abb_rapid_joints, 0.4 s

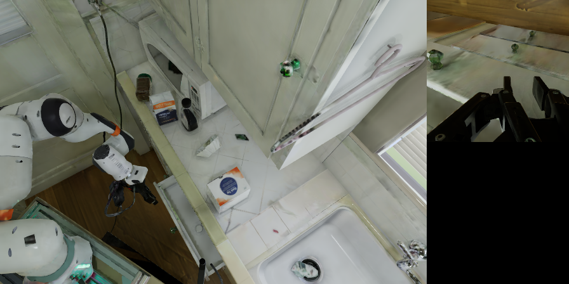R joints 37 75 -10 -108 135 203 -79, 322 -47 -124, -5 -53 -85, 40 77 -50, 27. Camera 182 -440 1084, 39 23 -89, 50 -87 0
MoveAbsJ [36.6,75.3,-9.7,-108.1,135.1,203.0,-78.5], vmax, fine, tool0;
g_MoveTo 26.6;

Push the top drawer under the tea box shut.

MoveAbsJ [36.8,77.5,-10.3,-106.0,136.6,203.2,-79.2], vmax, fine, tool0;
g_MoveTo 26.4;
